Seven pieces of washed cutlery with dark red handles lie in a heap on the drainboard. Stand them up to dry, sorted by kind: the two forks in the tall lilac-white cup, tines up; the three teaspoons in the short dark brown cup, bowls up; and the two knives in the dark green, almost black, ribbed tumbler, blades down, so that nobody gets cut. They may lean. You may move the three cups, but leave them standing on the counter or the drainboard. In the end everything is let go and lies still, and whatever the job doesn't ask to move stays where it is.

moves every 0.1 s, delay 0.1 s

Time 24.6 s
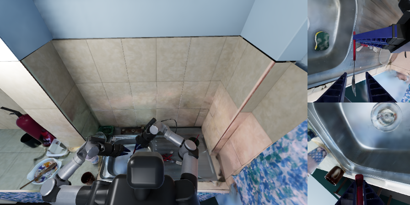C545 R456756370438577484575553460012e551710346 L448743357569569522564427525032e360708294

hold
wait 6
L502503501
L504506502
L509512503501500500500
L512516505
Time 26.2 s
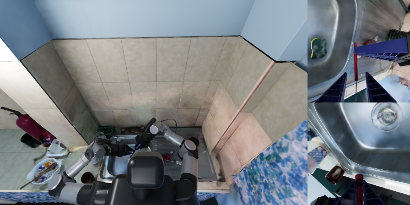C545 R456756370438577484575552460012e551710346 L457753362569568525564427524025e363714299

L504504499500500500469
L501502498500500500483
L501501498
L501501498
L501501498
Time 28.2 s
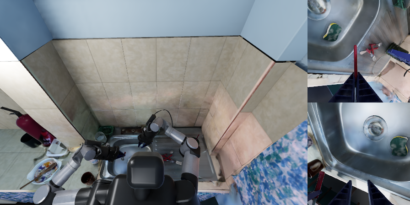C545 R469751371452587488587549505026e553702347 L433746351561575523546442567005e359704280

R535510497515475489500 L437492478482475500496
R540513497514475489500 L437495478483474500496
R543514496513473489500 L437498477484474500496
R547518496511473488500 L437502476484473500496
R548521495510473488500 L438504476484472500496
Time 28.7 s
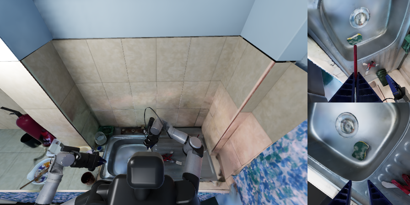C545 R489758370474596494578525558026e559698346 L401745338551583523506470595005e362704261

R549523494508473488500 L440507477484472500496
R548525493507472487500 L442511478484471500496
R545527494505472487500 L447514480485470500496e506480481
R543528494504472487500e515495493 L451516481486469500496e505478483
R526517495502485492500e510493496 L472510488491482501496
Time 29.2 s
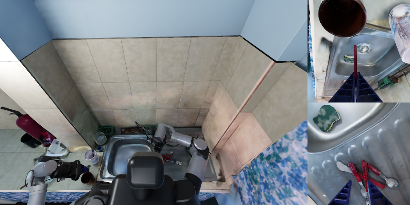C545 R512771368497600500540502592026e566698343 L373751327539589523454498589005e365700251

R509505497500497497500 L491502497498496501496
L499499501
R503500500
R503500499
R502500499
R502501500
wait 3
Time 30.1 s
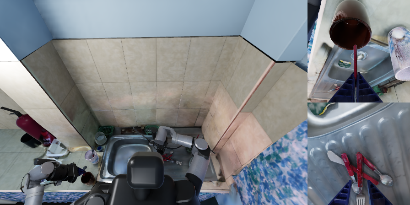C545 R514772368500600500537500593026e568698342 L371752326538590523451499587005e366698249

R500506500 L500504498
R500511500 L500508496499499501496
R500522499 L501519493498499501496
R500530499 L502528491497500501496
R501532498 L502534491e503504496
R500530499 L501536494
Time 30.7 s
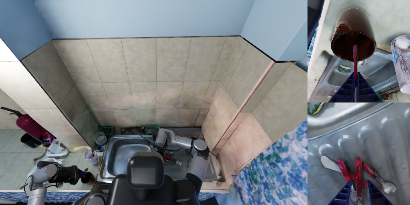C545 R514783368500600500537500593026e568702342 L371762324535591522450499587005e367700247

R500523499 L500534494
R500516498 L501529496
R500511499 L501517498500499499514
R500508499 L501507499500500499512
R499505500500499500474 L500503500500500500508
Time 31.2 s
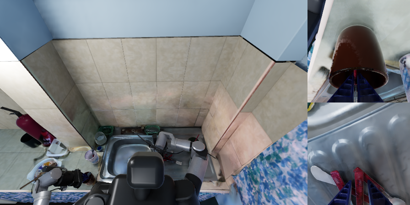C545 R515791368500600500537500593020e567706341 L370773322536591521450500587016e367703247

R498502501500499500474 L501502499
R498501501500500500487
R499500500500500500488
R499500500500500500488
hold
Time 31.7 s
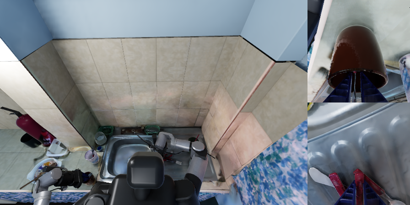C545 R514791368500600500537500593013e567706341 L371774322536591521450500586016e367703246

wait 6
R500498500 L498495499
R500495500 L497491498
R498486500500502501490 L494481498
R497478501500504501490 L492475497
R489471502500511503490 L494468498501502500500
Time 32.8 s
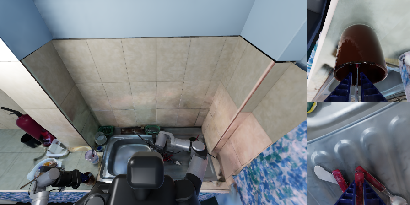C545 R514787367500600499540501592013e566705342 L369767320536591521450500586016e367701246

R481469502499517504490 L497464498502505499500
R471470504499523505490 L506459504507512498517
R464472504498528506490 L515455508511517496517
R459474504496529507490 L527456514515522495509
R456476504496529506490 L535460517518525495500e495493508
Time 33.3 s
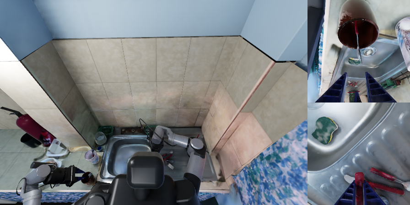C545 R496771368488599496579511560013e558701345 L377745323549584524477486596032e366698248

R454478504495529506490 L542468519520525495500e496495507
R453480504494528506490 L544476519520524495500
R453482504493529506490 L549483520522523494500
R453482503493529506490 L552489521523523494500
R457483504492529505490 L554496521524522495500e498521512
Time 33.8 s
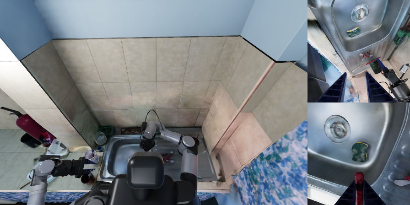C545 R474763369477597494597523512013e546700349 L399735333566570529512453587032e364703253

R459484503491528505490 L555500521524520495500e499523514
R463485503490528505490 L554506519525519495500
R466486503490528505490 L553510520526519495500
R481491503495516503490 L551514519526517495500
R494496501499503502490 L549517518528516496500
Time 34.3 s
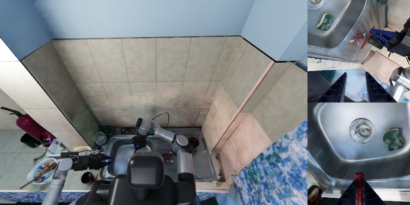C545 R457757370467594492589528464013e537699349 L428741345582547533532415542032e367720261

L547520516528515496500
L544521516528514496500
L525512509516508497500
L508502503503502498500
L500498501
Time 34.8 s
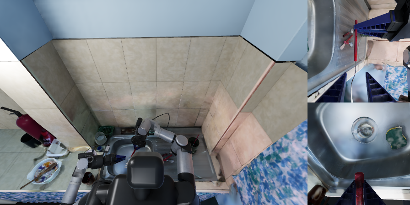C545 R457757370467594492589529464013e537699349 L442748350589534532533406510032e373734267

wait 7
L503502502
L506503503501500500500
L512507505502500500500
L517508507502501500500
L520508507
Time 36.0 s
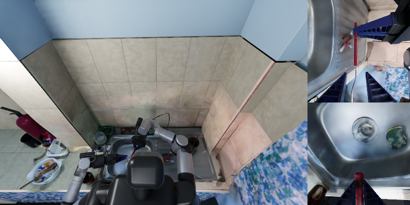C545 R457757370466594492589529464013e537699349 L447750353589533532533406507032e374736269

L521508507502501500500
L520508506
L519507505
L512504503500500500468
L506501500500500500468
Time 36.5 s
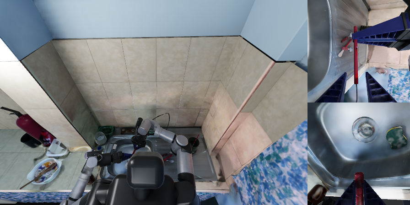C545 R457757370466594492589529464013e537699349 L454753355589533532533406506018e375739273

L502501500500500500483
L502500499500500499495
L502500499500500499495
L501500499500500500495
hold
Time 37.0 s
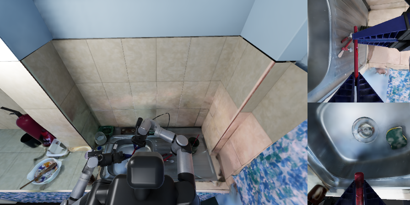C545 R457756370466594492589529464014e537699349 L454753356588533533533406506006e376739273

hold
R500500500500500500515
R500499500500500500515
R502494500500500500512
R505489501
R508484502502495499500 L492496500496499500495
R511482502504490498500 L485491500492497500495
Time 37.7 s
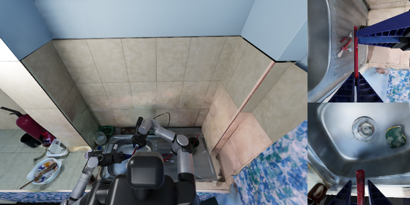C545 R459753370467594491590529467027e538697350 L454752355589533532532406508006e374737273

R513487501508482498500 L471482501486493501495
R515494500510475497500 L461475500481491502495
R520501498510471496500 L451471502478488503495
R524504497510470495500 L446470503476486503495
R530508495509469495500 L444472505476485503495
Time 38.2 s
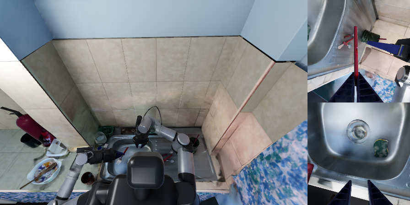C545 R467750369475597494595525516027e541693350 L434739354582547532528417548006e365721273

R533510494509469495500 L444474506476484503495
R539514493508469494500e525495497 L444476508476482503495
R542515491507468494500e528494496 L444478509476481503495
R545518491506468494500 L445482509477480503495
R546521489505468494500 L446484509478479503495
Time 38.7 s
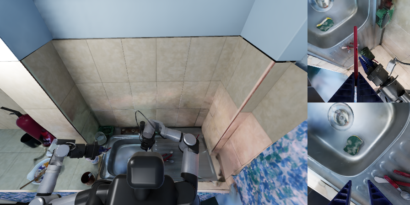C545 R489758365488599497565510575027e554692347 L403727358568567531505454589006e358698276

R547524489504469494500 L449489509479478503495
R547525489504469494500 L451492509480478503495
R544527489503468494500e529499488 L454498508480477502495
R540528489502467493500e525499489 L456502508481475502495
R524517494501482495500 L459508506482475503495
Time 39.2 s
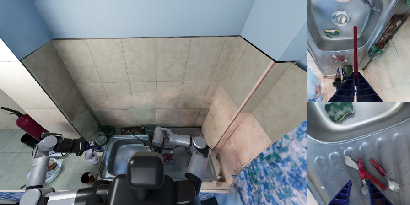C545 R511771361499600499515501599027e566694343 L379726362552580528466489593006e358685281

R508506496500497499500 L462510505482475503495
L479506502490486502495
L493503500497497501495
hold
hold
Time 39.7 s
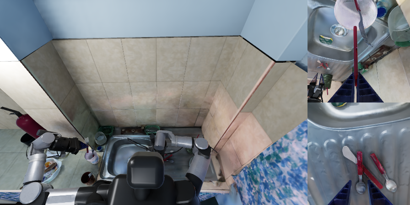C545 R512772360500600500514500599027e569695342 L372728363546585526451500587006e358681283

hold
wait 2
R500505501 L499505501500497501495
R500511501 L498510501501495501495
R500523499499499499500 L497522501501493501495
R500532499499498499500 L497532502500492501495
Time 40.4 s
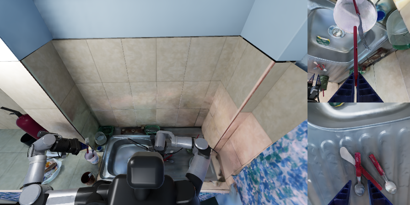C545 R512776361500600500513500599027e568697342 L371733364543585530444498583006e358683281

R501533498 L498542500500495500495
R501530498 L498547499500497500495
R500523498 L498547497
R501517498 L499545497
R501512499 L499538499
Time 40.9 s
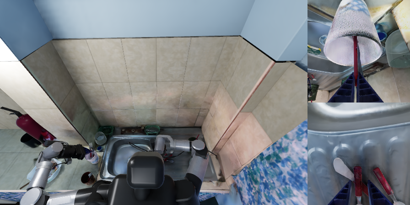C545 R512790361500600500513500599027e567703342 L369757363541585533440498580006e358689277

R501509498 L500532500
R500505499500499500474 L500518501500500500514
R499502499500499500474 L500507500500500500512
R498501499500500500487 L500500502500500500508e500506500
R499501499500500500489
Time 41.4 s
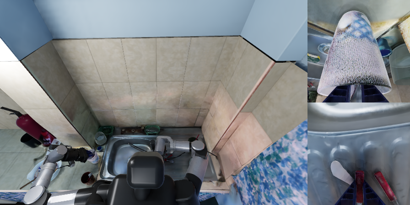C545 R512791361500600500513500599012e567705342 L369764363541586532440499580017e358691278

R499501499500499500489
R499501499500499500489
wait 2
R499497499 L498496499
R499493499 L497492498
R499484501500503501490 L494483496
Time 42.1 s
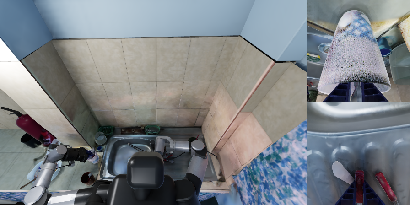C545 R512791360500600500511500599012e567704342 L369763363541585532440499580017e358692278

R499477503500507501490 L491477493
R494476504499517503490 L492471493502502500500
R490477504499525504490 L494468492504504500500
R485478506498530505490 L505464493509510500515
R480479506497532506490 L514462493513515500515
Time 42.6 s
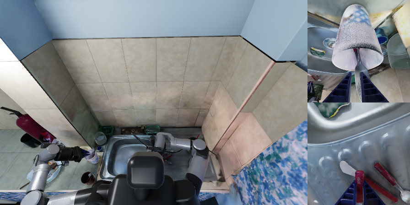C545 R506779361493600497551506586012e566701343 L368746358545582534450492586027e358693273

R472479508496533505490 L527466494518520500509
R467478508495533505490e483503507 L536470494521523500500
R461477510495533506490e479503508 L544478494522523500500
R457478510494533506490 L548485495523522501500
R452477511493533505490 L552494496524521502500
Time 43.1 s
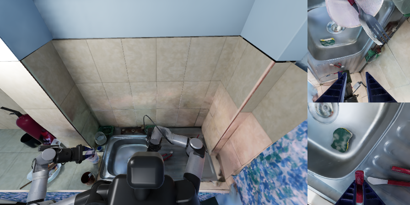C545 R486768364481598495591520538012e556700346 L389735355559568543486456589032e361705265

R450478511492533505490 L554499497525521502500
R450479511491532505490 L557507496525520502500e515544491
R450480511490532504490 L559511497526518502500e519547492
R453480511489533504490 L560513498527517503500
R456481510489532504490 L559516499527516503500
